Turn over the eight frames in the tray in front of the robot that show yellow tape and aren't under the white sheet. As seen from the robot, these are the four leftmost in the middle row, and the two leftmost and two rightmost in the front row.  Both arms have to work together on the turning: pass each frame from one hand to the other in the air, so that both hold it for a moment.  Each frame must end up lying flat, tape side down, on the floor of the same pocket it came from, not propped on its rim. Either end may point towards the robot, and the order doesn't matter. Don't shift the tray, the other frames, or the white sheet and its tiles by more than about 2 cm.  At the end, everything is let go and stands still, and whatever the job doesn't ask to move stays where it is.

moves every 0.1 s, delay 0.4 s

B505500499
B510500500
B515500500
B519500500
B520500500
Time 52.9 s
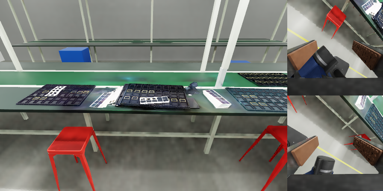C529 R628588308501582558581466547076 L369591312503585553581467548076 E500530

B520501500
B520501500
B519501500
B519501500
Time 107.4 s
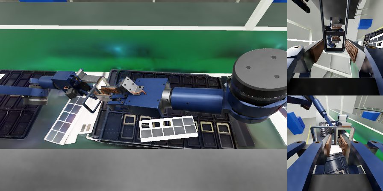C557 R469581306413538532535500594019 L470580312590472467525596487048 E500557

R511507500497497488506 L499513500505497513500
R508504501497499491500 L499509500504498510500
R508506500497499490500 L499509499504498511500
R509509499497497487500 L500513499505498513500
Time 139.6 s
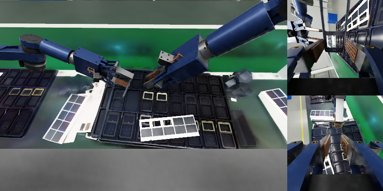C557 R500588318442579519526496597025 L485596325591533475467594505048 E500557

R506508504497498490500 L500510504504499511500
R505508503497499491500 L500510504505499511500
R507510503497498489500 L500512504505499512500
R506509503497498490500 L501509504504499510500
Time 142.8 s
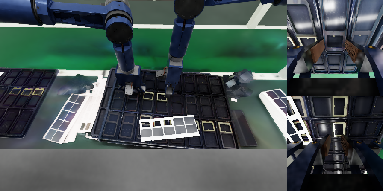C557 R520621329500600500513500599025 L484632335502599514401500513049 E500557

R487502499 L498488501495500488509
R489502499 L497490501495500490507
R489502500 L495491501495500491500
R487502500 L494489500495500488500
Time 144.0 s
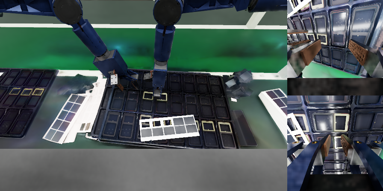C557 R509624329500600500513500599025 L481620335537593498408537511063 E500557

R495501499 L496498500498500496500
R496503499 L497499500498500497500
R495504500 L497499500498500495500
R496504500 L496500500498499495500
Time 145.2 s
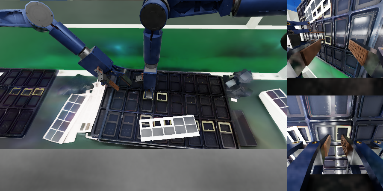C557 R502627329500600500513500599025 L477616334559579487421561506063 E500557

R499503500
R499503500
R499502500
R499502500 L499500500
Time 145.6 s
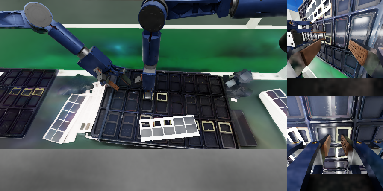C557 R501628329500600500513500599025 L476616334560579487421561505063 E500557

R499503500
R499503500 L499500500
R500503500
R500503500
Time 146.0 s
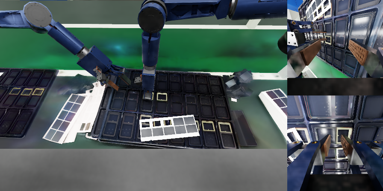C557 R501629329500600500513500599025 L476616334560579487421561505063 E500557

R499502500 L499500500
hold
hold
hold
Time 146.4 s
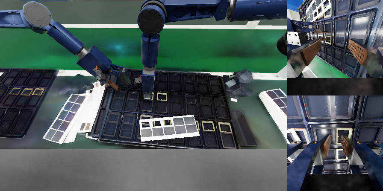C557 R500630329500600500513500599025 L476616334560579487421561505063 E500557

hold
R500504500500502500500
R500508501
R500509501
R500507500
R500505500
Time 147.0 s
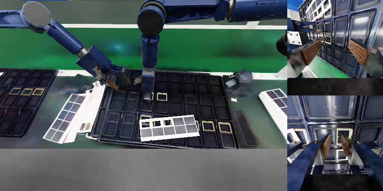C557 R500630329500600500514500599025 L476616334560579487421561505063 E500557

R500503499 L500498500
R500502499500501500482 L500498500
R500501500500501500482 L500498500
R500501500500500500490
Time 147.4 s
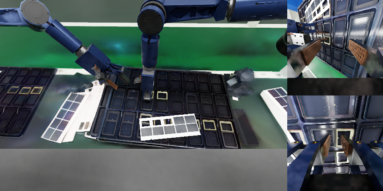C558 R505630328500600500513500599025 L480614332561579488421561503063 E500557

hold
hold
hold
R500495500 L502497498499501496500
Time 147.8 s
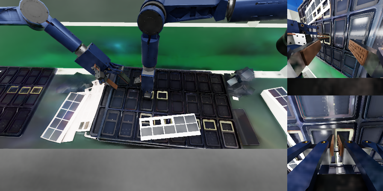C558 R505629328500600500514500599007 L480613332561579488421561503063 E500557

R500490500 L504494497498501492500
R500485499501501505500 L505491497498501490500
R500481498503501510505 L506489496498501488500
R503477497504502513500 L507487495497501485500
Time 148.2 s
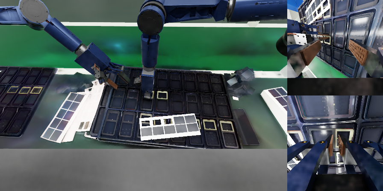C558 R505629328500600500513500599010 L481612332562578487422562503063 E500557

R504474496504503516500 L508486495496502484500
R505474494504503516500 L508486494496502484500
R505474494504503516500 L509486494496501484500
R505475493504503516500 L509486495496501483500
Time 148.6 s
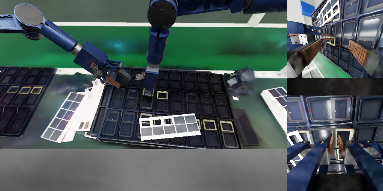C558 R505623327490599503514499599010 L484606330574565484434575504063 E500557

R506475492505503516500 L508486494497502483500
R503475491505502516500 L509485494496502484500
R505476490504502516500 L509485495496502484500
R503475491504503516500 L509486495496502484500
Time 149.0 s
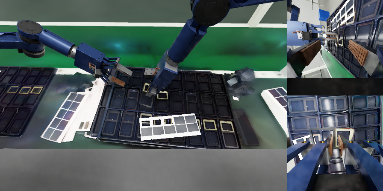C558 R506611323465593508519498598011 L488599328588543479456590502063 E500557

R503475492504503516500 L509486495496501484500
R502475492504503516500 L509486495496502483500
R502476491504503516500 L509486494496502483500
R500475493504503516500 L509486494496502484500
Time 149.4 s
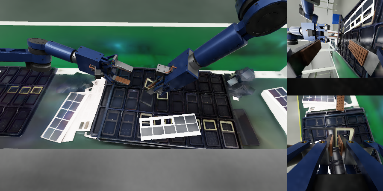C558 R507600318444581516523497597011 L492592326595519474481598499063 E500557

R501476494504503516500 L509485494497502484500
R499476496504503516500 L509487495497502485500
R498478500505503516500 L508488495497502487500
R497483499504502513500 L507490496498501490500
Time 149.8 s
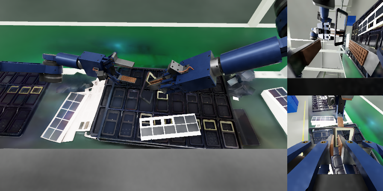C558 R507589315426563523528498596008 L495585323595492471507600494063 E500557

R497486501504501511500 L506492496498501492500
R498492501503500506500 L503496498499501496500
hold
hold
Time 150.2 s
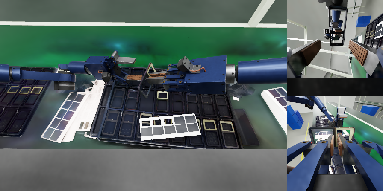C558 R506578313414542530533500594008 L499578321590471469528596490063 E500557

hold
hold
L506499498
L511497496
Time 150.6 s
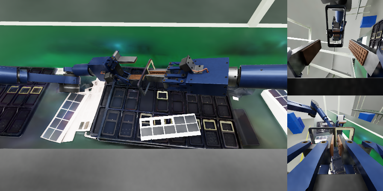C558 R505575313411534531533499594008 L500577320588465468533594489063 E500557

L512496494
L512497495
L512497495499500500500
L511497495
L507497497
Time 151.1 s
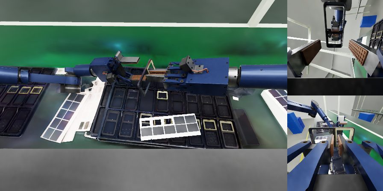C558 R505575313411534531533499594008 L502577320589465469532594488063 E500557

L504498498
L502500499500500500479
L500501500500500500479
L500500500500500500485
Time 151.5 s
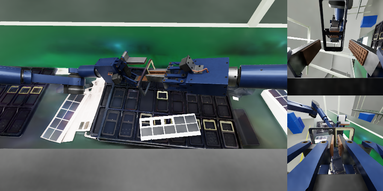C558 R505575313411534531533499594008 L507575318589465469532594487063 E500557

L500500500500500501495
L500501500500500501495
L500500500500500500495
L500500500500500500505
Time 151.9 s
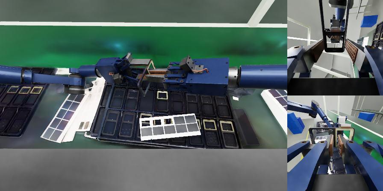C558 R505576313411534531533500594010 L508575318589465470533594488048 E500557

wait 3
R500501500500500500514
R500501500500500500511
R500500500500501500507
hold
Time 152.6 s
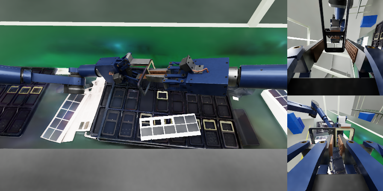C558 R505575313411534531533500594010 L508575318589466470532594488048 E500557

hold
hold
R504499499499499497500 L496503501501499505500
R509498497498499494500 L493505503503498511500
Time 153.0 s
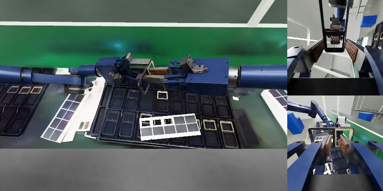C558 R505575313412534532534500594021 L508575318589466470532594487048 E500557

R512499502497500492500 L494508503504498513500
R513503502496499490500 L497512504505498513500
R510502501497499492500 L498510503504498510500
R510505502497499491505 L498509503503498511500
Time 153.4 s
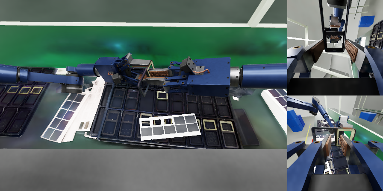C558 R506575312412538530531498595021 L507576318591471470527596489048 E500557

R511508504498498489505 L499512503504498513500
R509506502497498490500 L499510503504499510500
R508506503497498490500 L499510504503499511500
R509509503498498488500 L500512505504498513500
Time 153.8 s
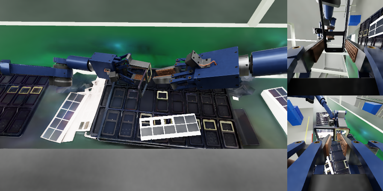C558 R511576313418551527530498595021 L506580319595491472508600494048 E500557

R508508502498498490500 L500509504504498510500
R508508503498498490500 L500510503504498510500
R509510504498498488500 L500512504504498513500
R507508502498498490500 L500509504504499511500
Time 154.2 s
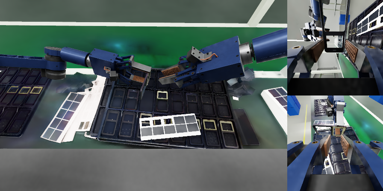C558 R516579315427565522527497596024 L506586321596510474489599499048 E500557

R508509502498498489500 L500510503505499511500
R509510504498498487500 L500512505504498513500
R506508504498499490500 L500510504504499510500
R506509503498498490500 L500510504504499510500
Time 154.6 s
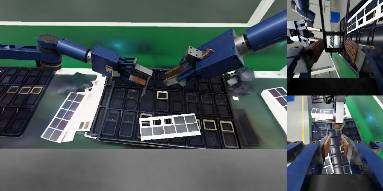C558 R520583316438576518523496597024 L506591322593529478471596503048 E500557

R509511504497498488500 L500512504504498513500
R507508504498499490500 L501509504504498511500
R507509503498498489500 L501510504504499511500
R508511503498497488500 L501512504504499513500
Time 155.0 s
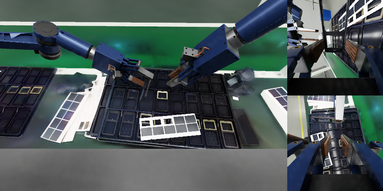C558 R523587318451586513519496598024 L506596324587546482455589507048 E500557

R507510502498498490500 L501509503504499510500
R507510503498499489500 L501509504504498510500
R509511504498498487500 L501512504504498513500
R506509503498498490500 L501510504504499511500
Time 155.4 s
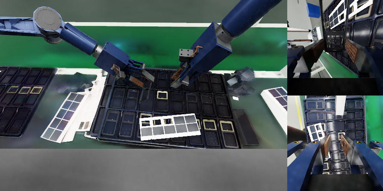C558 R527591319466594508515497599024 L506601326577562487438578510048 E500557

R506509503498499491500 L502509503504499511500
R509511504499499490500 L501512504504499513500
R507510503499499491500 L501510503504499511500
R506510503499499493500 L501510502504499511500
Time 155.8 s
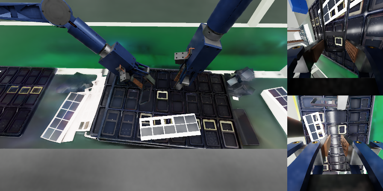C558 R530594320481598503511499599024 L505606327565576493425565511048 E500557

R507511504499499494500 L501512503504499513500
R507509503499499495500 L502510503503499510500
R506510503 L502510502504499510500
R507512504 L501513502504498513500
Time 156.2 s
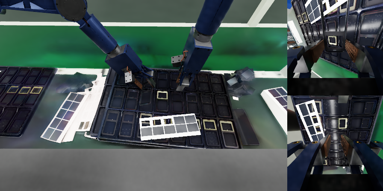C558 R532598321494600501509500600024 L505610329550587498414550512048 E500557

R507510504 L502510501503499511500
R507509504 L502510501503499511500
R507511504 L501513502504498513500
R506510503 L502511501504499510500
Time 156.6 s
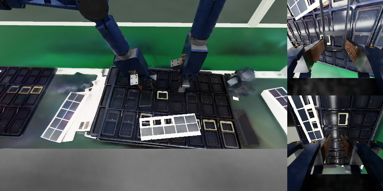C558 R535603323500600499507501600024 L505615330533594504406532512048 E500557

R506510503 L502511501503499509500
R507512504 L501513500503499511500
R506510503 L501511499503499509500
R505510503 L501511499501500504500
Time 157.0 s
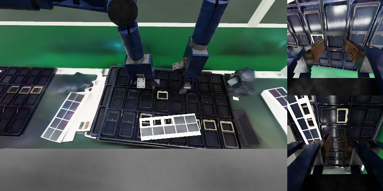C558 R537607324500600499507501600024 L505620331515598509402514511048 E500557

R506512503 L501513500
R505509502 L500509500
R503508502 L500505500
R503511502 L500505500
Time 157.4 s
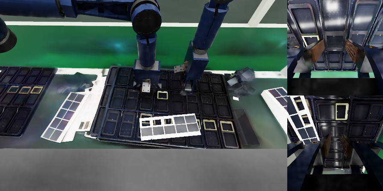C558 R539612325500600499507501600024 L505625332502599514400500509048 E500557

R503509501 L500504500500500500514
R502507501 L500501500500500500508
R498504501 L500495499499500498505
R495502501 L499490500499500497500
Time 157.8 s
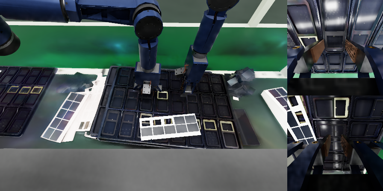C558 R541616326500600499507501600024 L505627332501599514400500510048 E500557

R492502501 L498488501497500493509
R489502500 L498488500495500488509
R490502500 L496490501496499490507
R490502501 L494490503495499490500
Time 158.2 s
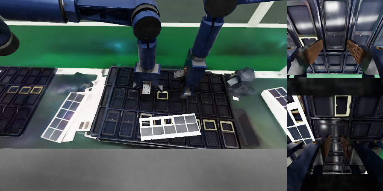C558 R540618326500600499507501600024 L505627332503599513400502510056 E500557

R488502501 L495489502494500488500
R490501501 L494492500496500491500
R491502501 L493493500496500491500
R490502501 L493492501495500489500
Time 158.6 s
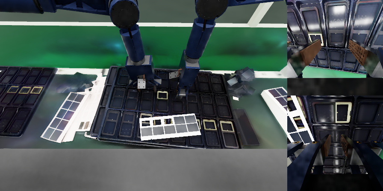C558 R536619326500600499507501600024 L505622332518598508402517510063 E500557

R490502500 L492493502495499490500
R491502500 L492495501496500491500
R492502501 L492496501496500492500
R493502501 L492497501496499493500
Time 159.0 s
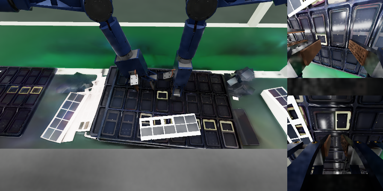C558 R531620326500600499507501600024 L503617331534594500406534509063 E500557

R494502501 L494497500497500493500
R497502500 L496498500498500496500
R498503500 L496499501498499497500
R497503501 L497499500498500495500
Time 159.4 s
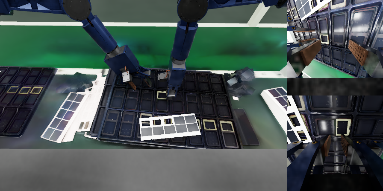C558 R527621326500600499507501600024 L500615331547588495412547507063 E500557

R496503501 L496500500498500495500
R497503501 L496500500498500496500
R498503501 L497499500498500496500
R498502501 L498499500498500496500
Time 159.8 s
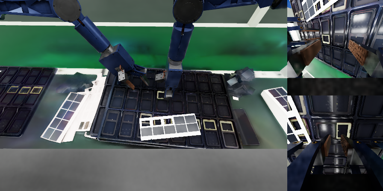C558 R524622326500600499507501600024 L499614331553584492416554505063 E500557

R498502501 L498500500498500497500
R499502501 L498500500
R500502501
R500502501 L499500500
